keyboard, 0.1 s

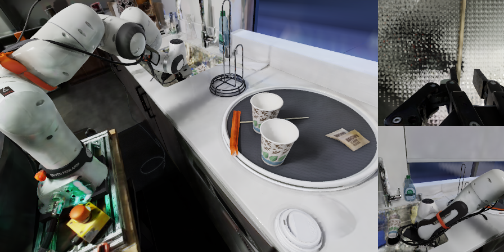R -147 642 1044, -9 97 21, 21 -18 96, 25. Camera 676, -11 67 73, 99 16 0

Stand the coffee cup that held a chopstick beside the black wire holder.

> a1 r17 s2
